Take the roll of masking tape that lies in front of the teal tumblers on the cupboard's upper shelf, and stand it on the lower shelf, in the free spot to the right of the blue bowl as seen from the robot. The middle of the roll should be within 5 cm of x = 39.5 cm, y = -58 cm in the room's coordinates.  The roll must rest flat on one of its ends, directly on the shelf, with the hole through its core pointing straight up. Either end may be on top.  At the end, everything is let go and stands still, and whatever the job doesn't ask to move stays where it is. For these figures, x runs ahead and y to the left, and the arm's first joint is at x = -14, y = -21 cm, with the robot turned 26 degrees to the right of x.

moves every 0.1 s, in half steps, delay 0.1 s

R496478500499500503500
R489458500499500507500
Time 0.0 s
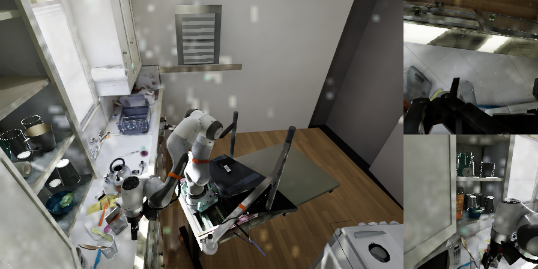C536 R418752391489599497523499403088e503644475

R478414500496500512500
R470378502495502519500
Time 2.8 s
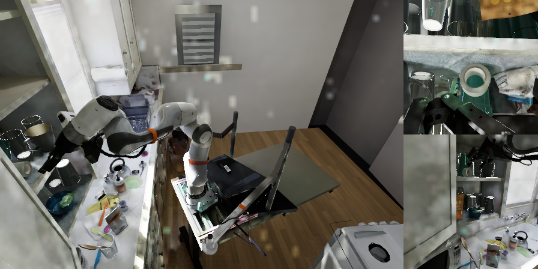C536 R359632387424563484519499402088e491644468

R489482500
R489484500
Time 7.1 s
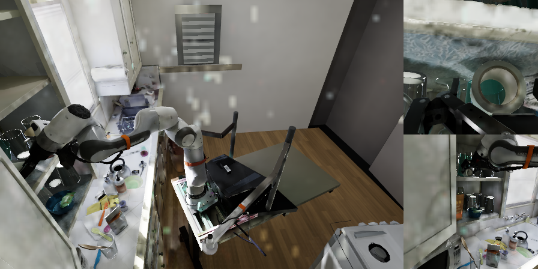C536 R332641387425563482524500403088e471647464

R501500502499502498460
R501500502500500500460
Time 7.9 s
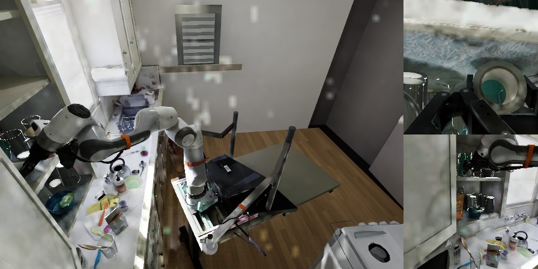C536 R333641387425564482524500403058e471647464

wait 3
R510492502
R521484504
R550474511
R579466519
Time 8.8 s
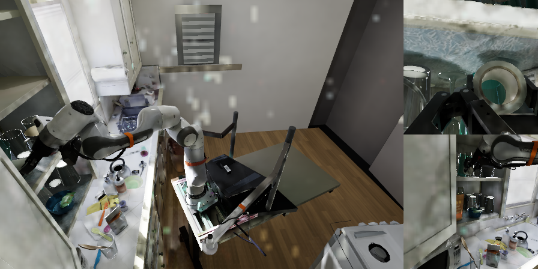C536 R337637388424563482524501403058e475646465

R679514555522480501490
R684538571542466506490
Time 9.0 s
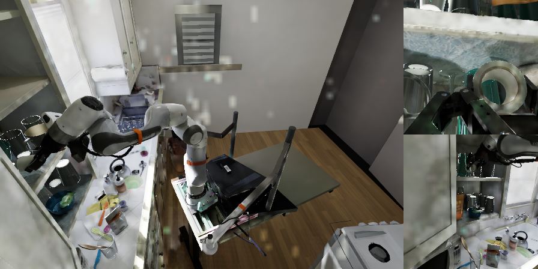C536 R347633389424563481525501403058e484644467

R652564577560450509490
R619582578573442513490
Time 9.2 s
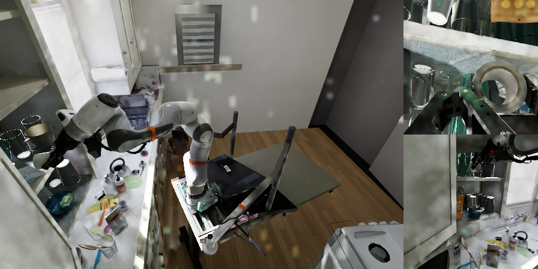C536 R359634392424563482533513406058e495644471

R580596571577436513490
R553598560580432514490
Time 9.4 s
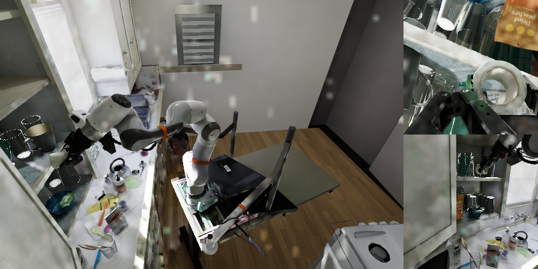C536 R368638398425564484545531416058e504644476

R531596552579430519490
R518592549580428521490
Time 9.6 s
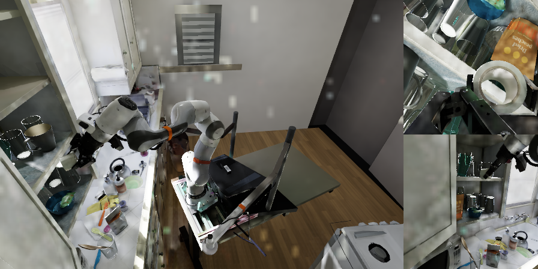C536 R371644402426566484556547432058e509645480

R511590547580428521490
R509588546582426520490
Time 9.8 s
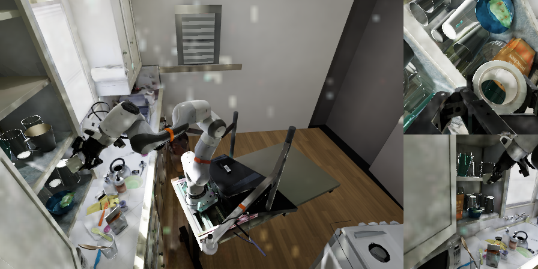C536 R372650406426566486564561454058e511646484

R506588545582426520490
R505586543580426521490
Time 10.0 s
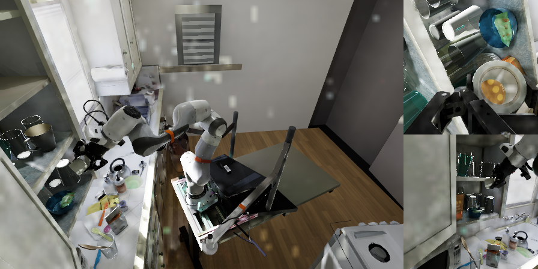C536 R372657409426566487568571480058e512647487

R503588544579426519490
R501590545579426519490
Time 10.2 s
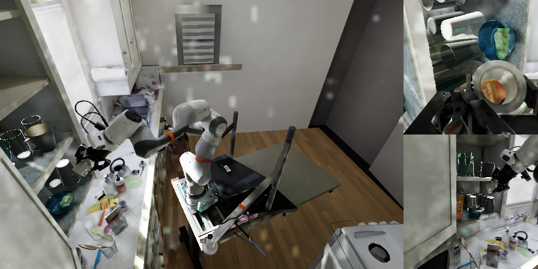C536 R371663413426566488566575507058e512647490

R500594546580426516490
R500596546580426516490
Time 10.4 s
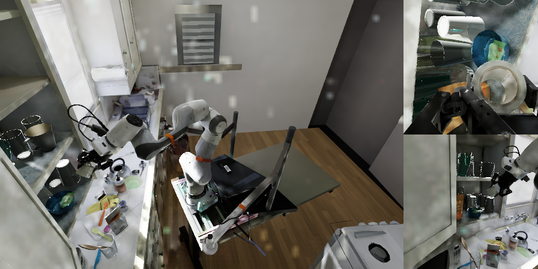C536 R370669417426566489560573534058e512648493

R497600549580426514490
R495604550580426514490
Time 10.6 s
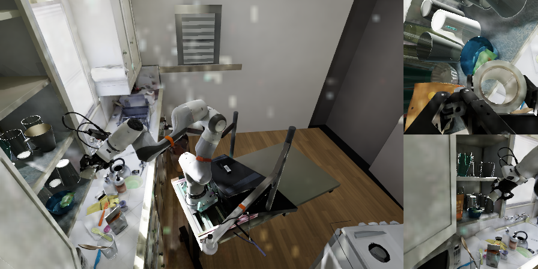C536 R369676421426566491550564559058e512648496

R489610552579426512490
R485614552578426511490
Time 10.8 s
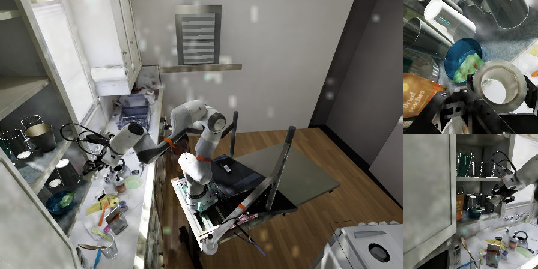C536 R367683425425566492536550579058e511649498

R459618547576428510490
R433618541573430508490
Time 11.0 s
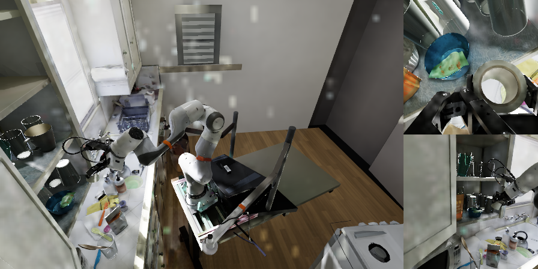C536 R364692430425566494521532592058e510649500

R408598523556444505490
R392580506540458503490
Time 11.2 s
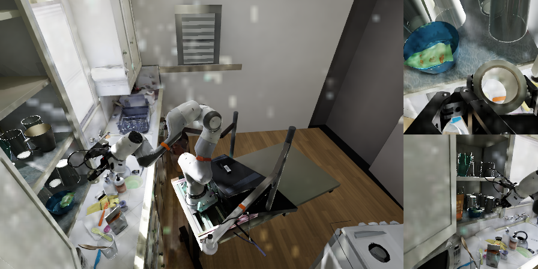C536 R360700435425566494505514599058e507648500

R400550488523474503490
R407526480514482503490
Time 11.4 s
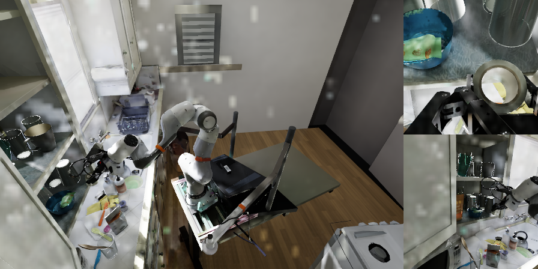C536 R353707437426567494496504600058e500646497

R430510477506488504490
R448502480502492504490
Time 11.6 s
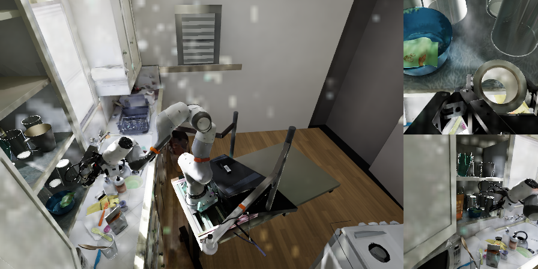C536 R347709436426567494492500600058e495645493

R470498485499494503490
R484496487
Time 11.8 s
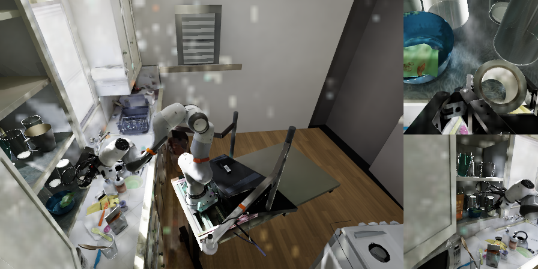C536 R343710436426567495491498600058e491644490

R494494490496496502490
R496494491494496502490
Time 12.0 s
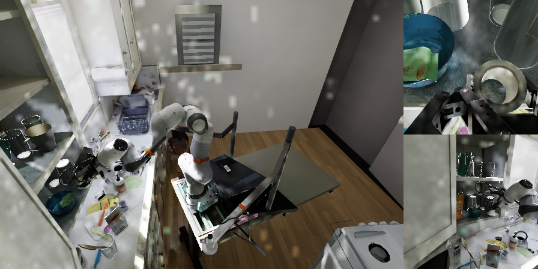C536 R342710435426567495491498600058e490644489

R499496492494496502490
R500498494
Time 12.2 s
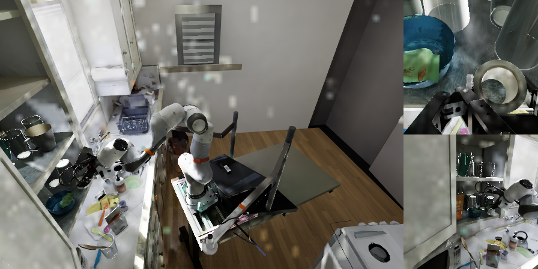C536 R342709435425566494491498600058e490644489

R500502496
R501504497
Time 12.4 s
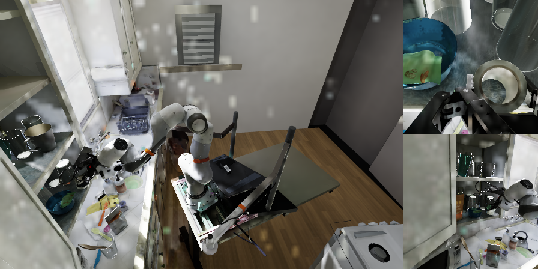C536 R342709434425566493490499599058e490644489

R502504499
R503504501
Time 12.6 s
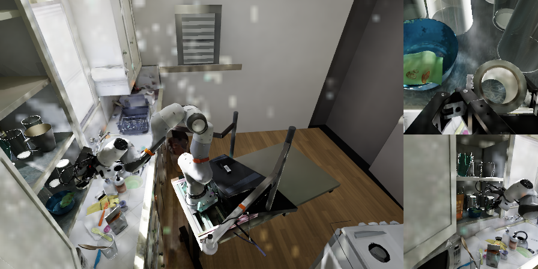C536 R342709434425566492490500599058e490644489

R503502501
R503502501
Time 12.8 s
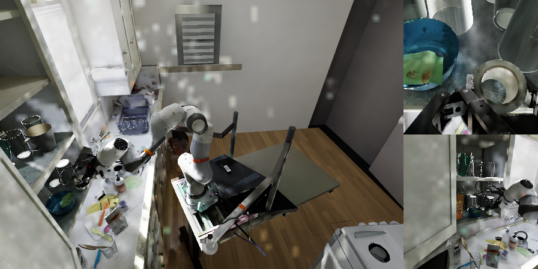C536 R342709434425566492489500599058e490644489

R503502501
R503502501
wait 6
R496500502
R490502502501500497490
R489504500
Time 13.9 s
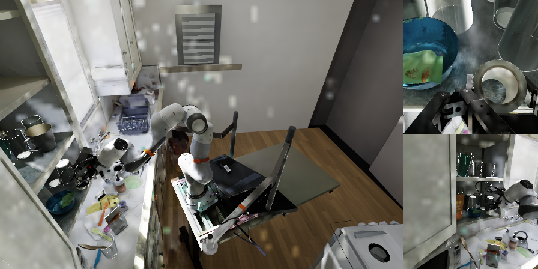C536 R342709434425566492490500599058e490644489

R483506501
R478506499501500497490
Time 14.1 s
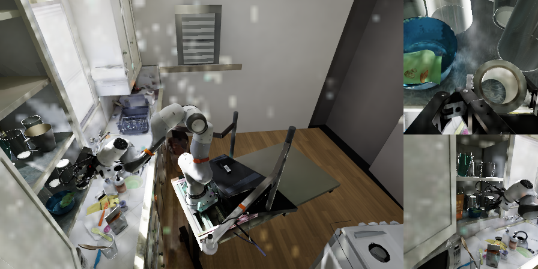C536 R341710435426566492489500599058e490644489

R477504497
R472502495502500495490
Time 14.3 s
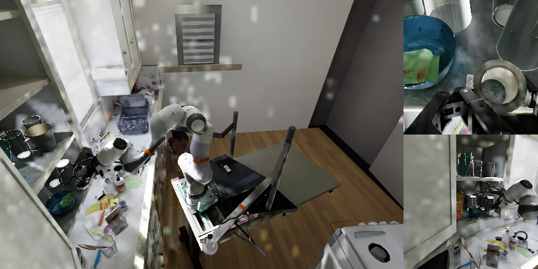C536 R341710435426567492490501599058e489644489

R470502491
R472500490
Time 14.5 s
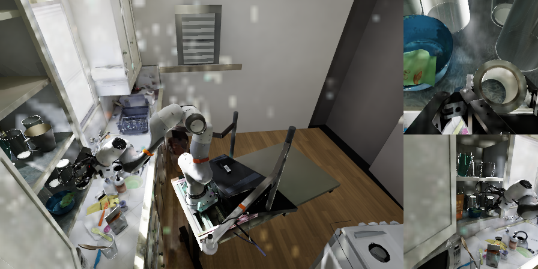C536 R340711436427568492489501599058e488644488

R472502490504500494490
R472504490503500492490
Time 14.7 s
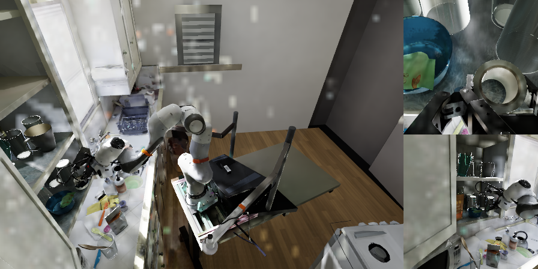C536 R339711436428568492489501599058e487644488

R474504489504500490490
R479508491505500487490
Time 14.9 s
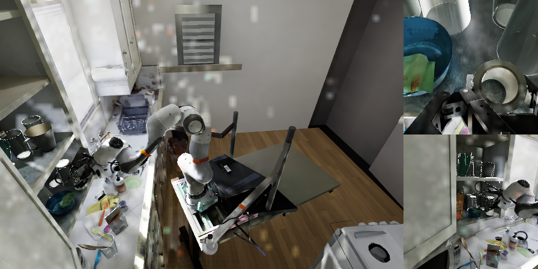C536 R338712435429569491489502599058e486644487

R484512492506502484490
R486508493505502487490
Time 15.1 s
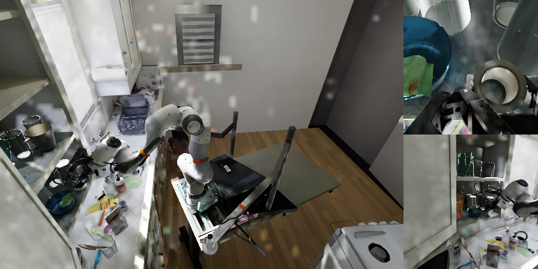C536 R337713435431571491489502599058e484644486

R488510492506502489490
R491512493505500491490
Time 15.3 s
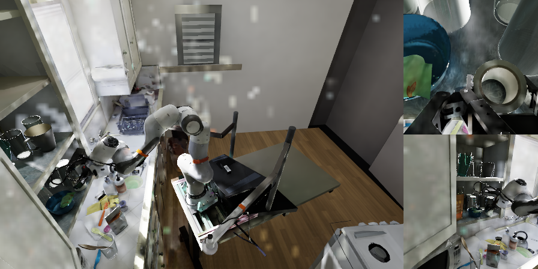C536 R336714435433573491489502599058e483644486

R492512492505500491490
R492514492506500493490
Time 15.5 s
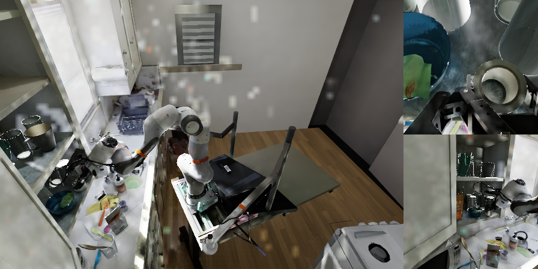C536 R336715435434574491489502599058e483644485

R494514492506502493490
R495516493504502494490
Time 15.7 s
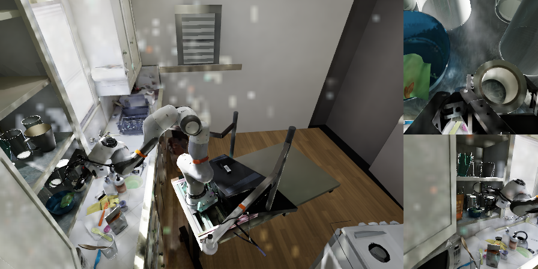C536 R336715435434575491489502599058e482644485

R495522493504502494490
R497528493504502494490
R497532493506502493490
R500500500500500500490
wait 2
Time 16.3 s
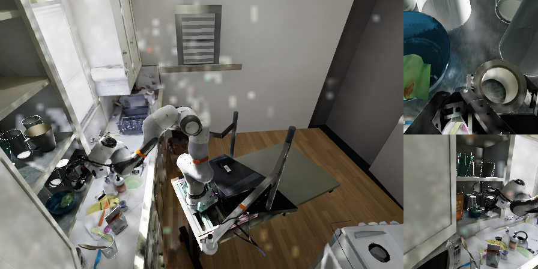C536 R336715435434575491489502599058e482644485

hold
R502500495500500500514
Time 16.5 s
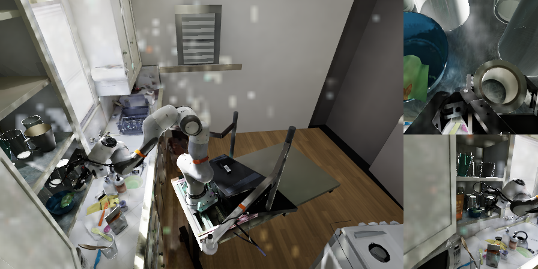C536 R336715436434575491489502599058e482644485

R502500495500500500514
R503500497500500500514
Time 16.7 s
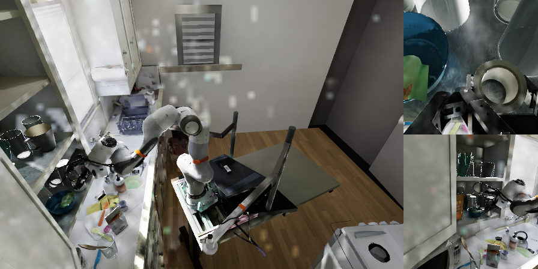C536 R336715436434575491489502599061e482644485

R501500497500500500508
hold
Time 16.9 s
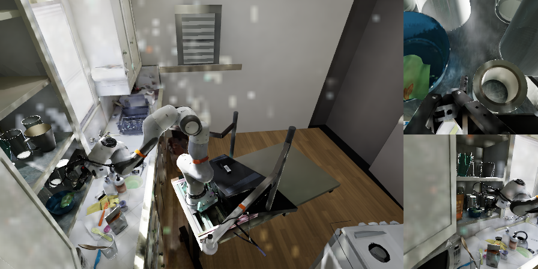C536 R336715435434575491489502599072e482644485

hold
hold
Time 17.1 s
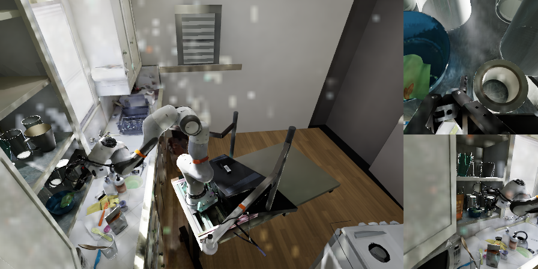C536 R336715435434575491488502599072e482644485

hold
hold
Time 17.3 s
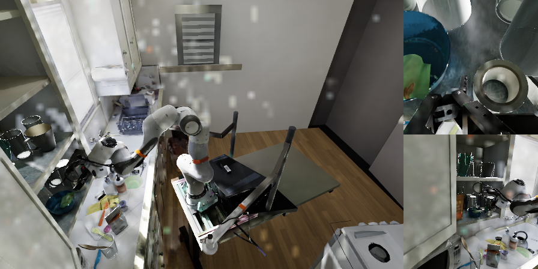C536 R336715435434575491488502599072e482644485

hold
hold
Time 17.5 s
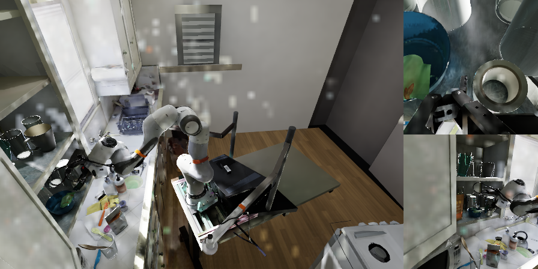C536 R336715435434575491488502599072e482644485

R513498501
R527494502
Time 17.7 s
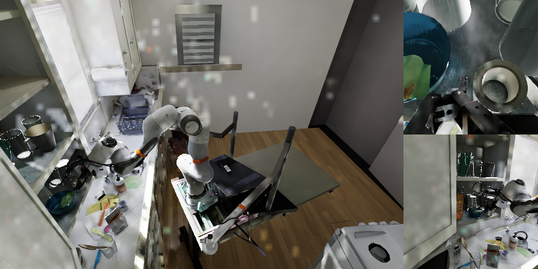C536 R336715435434574491489502599072e482644486

R556484505
R583474506
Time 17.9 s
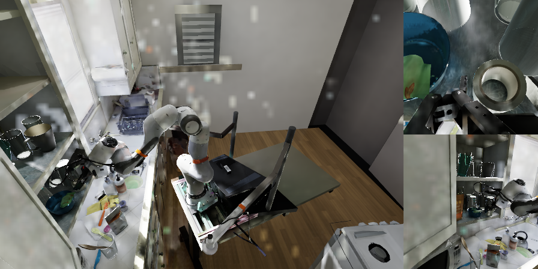C536 R336714435433574491489502599072e483644487

R610456510
R631442517
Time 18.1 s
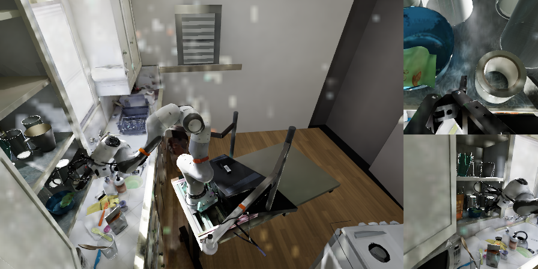C536 R341713435434574491489502599072e487644490

R625438519
R615442521
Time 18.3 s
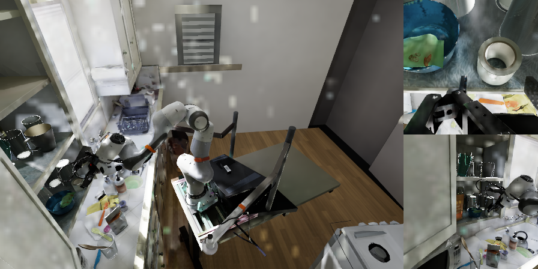C536 R349708435434575491489502599072e493646496

R588460519
R563476517
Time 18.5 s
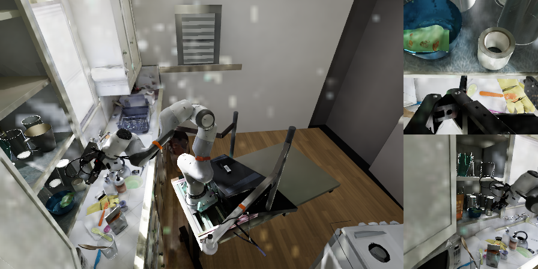C536 R357703435434574490488503599072e500648502

R537492515
R520502511
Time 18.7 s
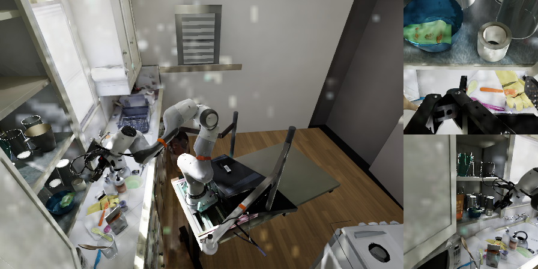C536 R361701436434574489488504599072e504649505

R508506510506502500500
R504506509506502500500
